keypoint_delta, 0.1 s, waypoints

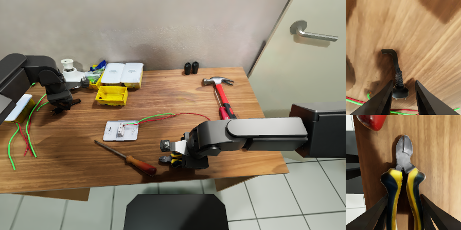R 42 508 146, -29 96 -3, -2 2 100, 46. L -423 498 357, -17 98 -11, 50 -1 -87, 33. Base. Camera 525, 0 85 53, 100 0 0

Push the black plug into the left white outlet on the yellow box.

R499499500501501546502499454 L494509498501500505505500497 B500500500
